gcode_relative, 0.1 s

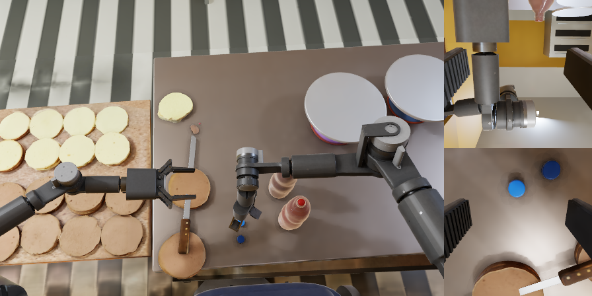R 342 -14 137, 0 -1 -100, -85 53 0, 73. L 397 130 340, 1 -98 -18, 100 2 -1, 73. Camera 67 58 1326, 41 -1 -91, -5 -100 -1

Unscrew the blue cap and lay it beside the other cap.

T1 G91 G1 X-0.2 Y-0.3 Z-0.5 A0.0 B0.0 C0.0 S74.4
T2 G91 G1 X0.0 Y0.0 Z0.0 A0.0 B0.0 C0.0 S74.3
